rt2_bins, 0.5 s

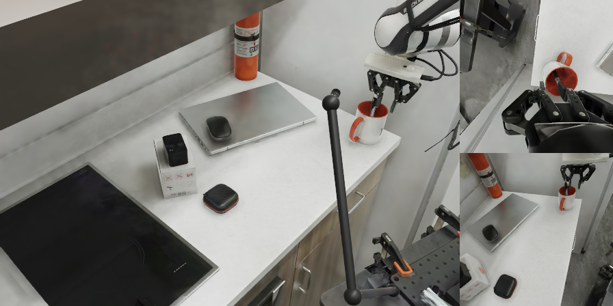R 497 -142 123, 2 -1 -100, 91 41 2, 34. Camera -166 723 812, 66 -38 -65, -50 -87 0

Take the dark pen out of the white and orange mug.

0 131 131 136 107 115 138 154
